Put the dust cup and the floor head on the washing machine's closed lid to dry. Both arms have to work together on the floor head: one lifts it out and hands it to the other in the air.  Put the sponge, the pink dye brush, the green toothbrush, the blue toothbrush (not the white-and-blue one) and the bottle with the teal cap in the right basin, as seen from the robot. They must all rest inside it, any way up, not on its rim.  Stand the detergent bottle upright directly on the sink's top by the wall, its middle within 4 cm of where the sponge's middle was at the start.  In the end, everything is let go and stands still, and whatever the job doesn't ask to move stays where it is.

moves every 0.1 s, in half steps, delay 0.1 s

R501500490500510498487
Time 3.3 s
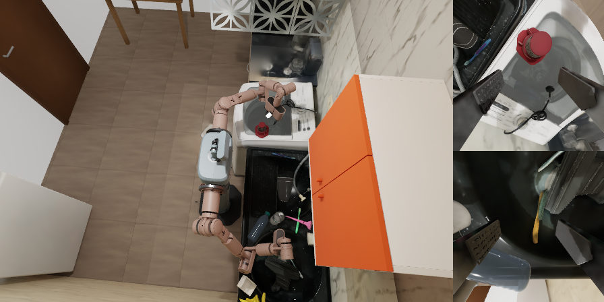C567 R580944275499600500488500401082e533910260 L582897487498600503438497578082e567858534

R502500482500522498486
R503502466498538496494
R504502453498550496500e485500473
R503502447498556496500e483498467
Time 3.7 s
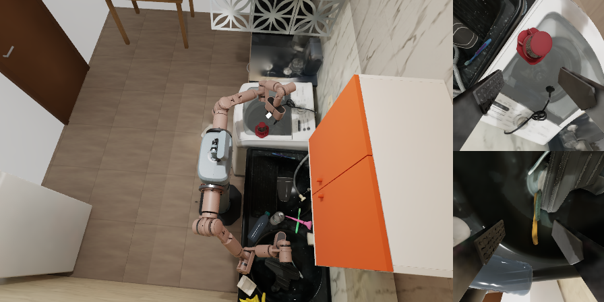C567 R581944268503600499463500407070e531911258 L583896486498600502438497578082e567858534

R503502443495558494500
R503504445495558494500
R503504445497558494500
R505502445497560494500e488500483
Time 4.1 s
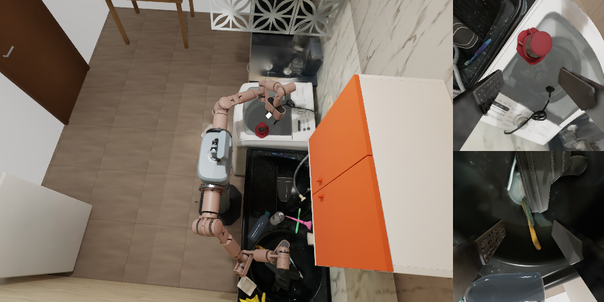C567 R582945256506600495427501432069e528911254 L583896486498600502438497578082e567858534

R505502445497560494500e488498481
R502502442497556494500
R501504444497558494500
R503504445497560494500
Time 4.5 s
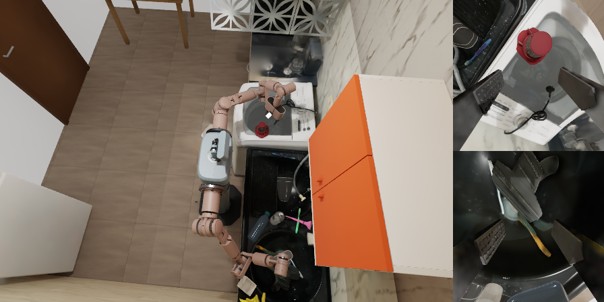C567 R583945244507599490405504471069e527912252 L583896486498600502438497578082e567858534

R503504445497560494500
R503504447497558494500
R503504447497558494500e506494497
R503502447497558494500e508492497
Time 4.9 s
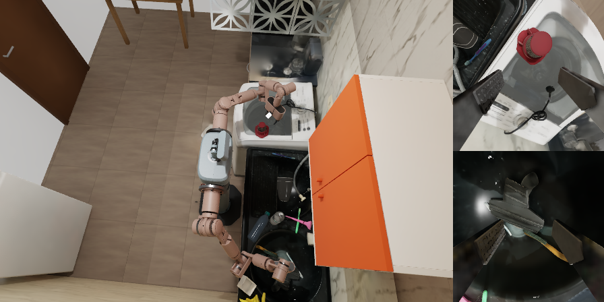C567 R583946233507599485402509515069e528912253 L583897487498600502438497578082e567858534

R503502445497558494500
R503506445497560494500
R503508447497558494500
R505546449498548496500
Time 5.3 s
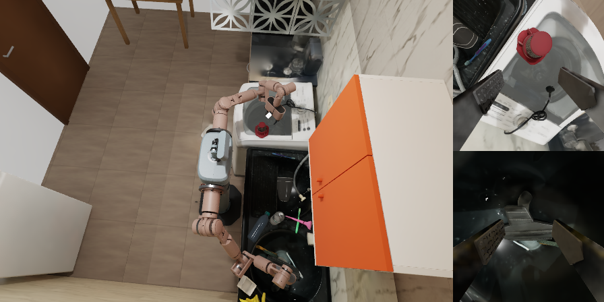C567 R583948221504598480415514552069e529911254 L583897487498600502438497578082e567858534

R503586449500540496500
R499606464500522500500
R498610476
R497586486
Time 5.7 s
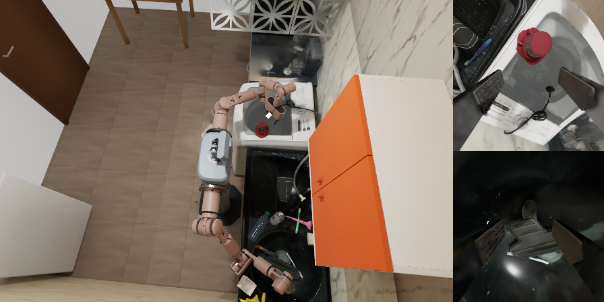C567 R585964211502598478430517570069e528914257 L583897487498600502438497578082e567858534

R495562490
R498532496
R498508502
hold
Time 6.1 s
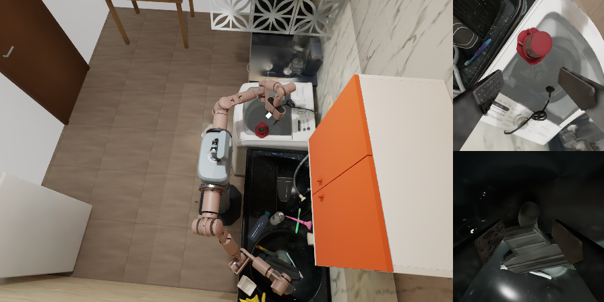C567 R585975209501598478430516569069e525917258 L583897487498600502438497578082e567858534

hold
R502526500502500498500
R502550498
R499566494502498498500
R501572490
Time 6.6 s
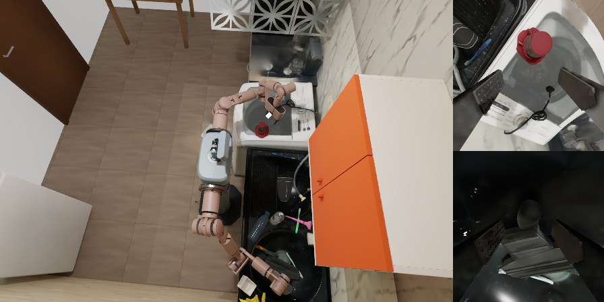C567 R586983208503598478430518569069e524918259 L583897487498600502438497578082e567858534

R499566490
R499554492
R500528496500500502460
R498508500500500500460
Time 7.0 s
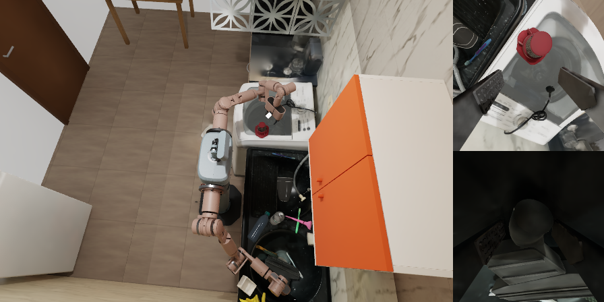C567 R586994206503598479430517569060e523919259 L583897487498600502438497578082e567858534

R500500502500500500460
R500500502500500500460
R500500502500500500460
hold
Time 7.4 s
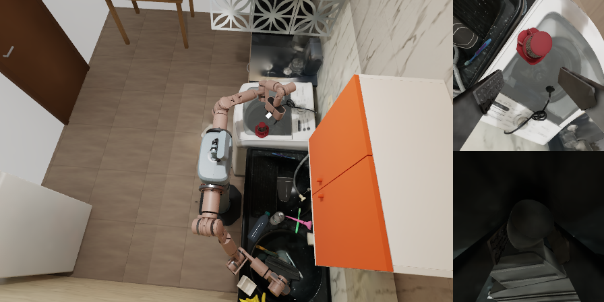C567 R585994206503598479430517569051e523919259 L583897487498600502438497578082e567858534

hold
hold
hold
hold
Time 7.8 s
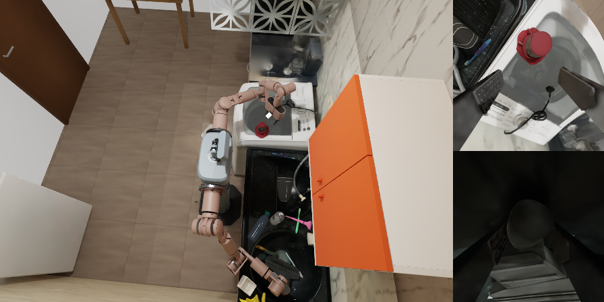C567 R586994206503598479430517569051e523919259 L583897487498600502438497578082e567858534

hold
hold
R500476500
R500452500
R502432502
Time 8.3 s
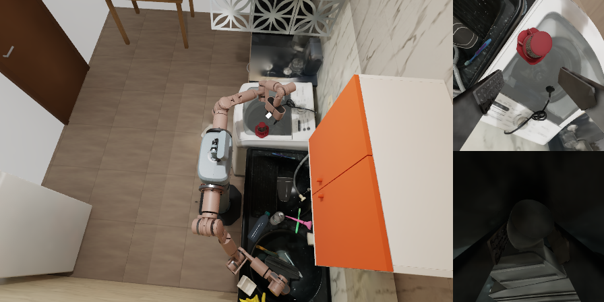C567 R585992207503598479430517569051e523919259 L583897487498600502438497578082e567858534

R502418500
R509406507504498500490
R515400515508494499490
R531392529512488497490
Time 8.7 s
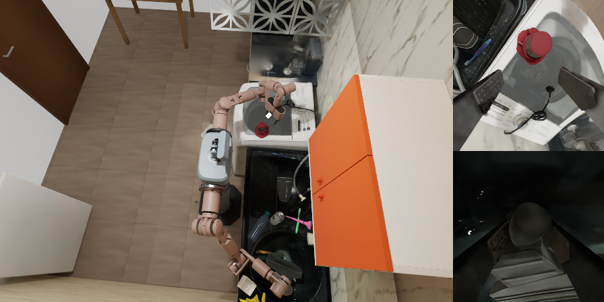C567 R586971209503598482428514568024e527914256 L583897487498600502438497578082e567858534

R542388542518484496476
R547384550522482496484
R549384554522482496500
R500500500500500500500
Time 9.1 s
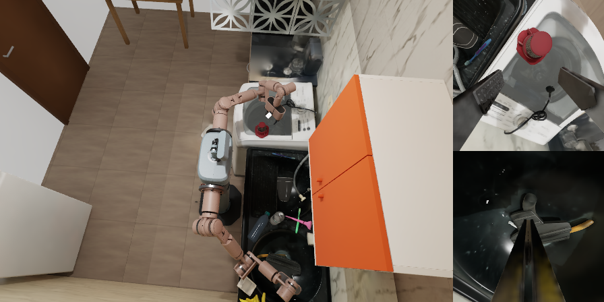C567 R594951218506600495421507561000e535904252 L583897487498600502438497578082e567858534

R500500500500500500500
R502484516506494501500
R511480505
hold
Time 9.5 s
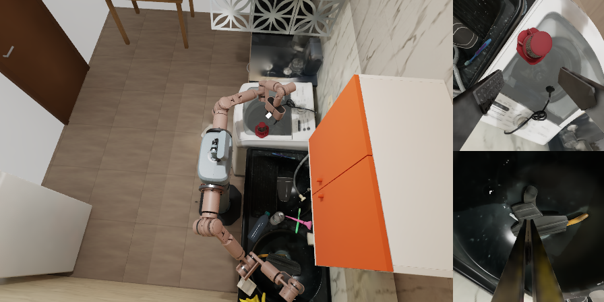C567 R595948219507600498420507559000e538901252 L583897487498600502438497578082e567858534

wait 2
R495516494498502502540
R491534489494504503540
R484562481490506505540
R477582474489506507529
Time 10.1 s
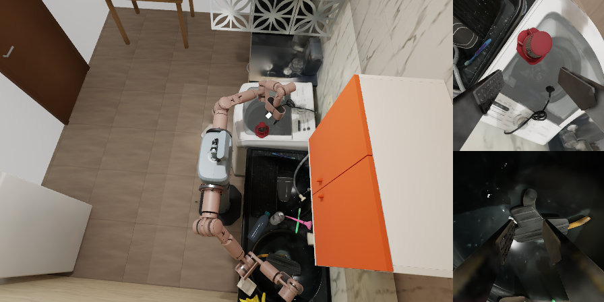C567 R594954217505600494421508561055e536904253 L583897487498600502438497578082e567858534

R480592476491504507513
R484594481494504505500
R491572491
R496552496
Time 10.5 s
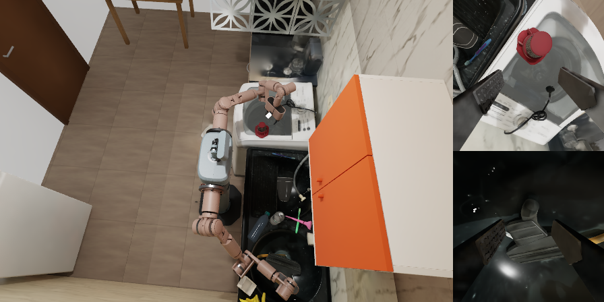C567 R590973213501599489422508562068e532910255 L583897487498600502438497578082e567858534

R498526498
R498508498
hold
hold
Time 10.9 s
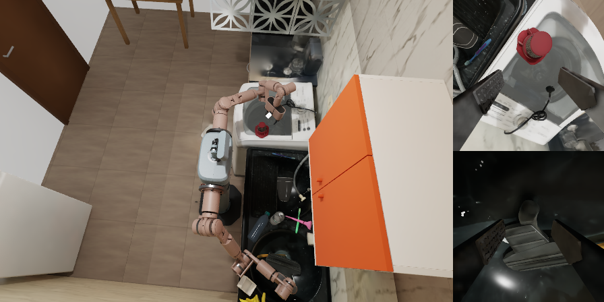C567 R590975212501599489422508562068e531911255 L583897487498600502438497578082e567858534

hold
R502518500502500500500
R500536498506502499500
R500554496508502501500
R499566494506502501500
R500560496
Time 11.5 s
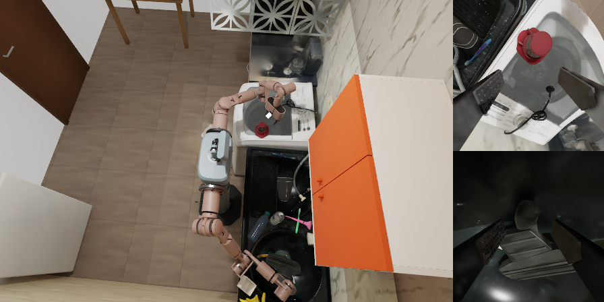C567 R590985212501600493423505564068e531911255 L583897487498600502438497578082e567858534

R500550498
R500542498
R500538500
R500520500502500500460
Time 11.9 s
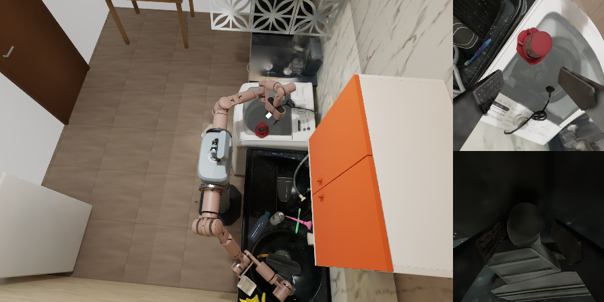C567 R590995211500600493424505564068e531910255 L583897487498600502438497578082e567858534

R500504500502500500460
R502500500500500500460
R502500500500500500460
R500500500500500500460
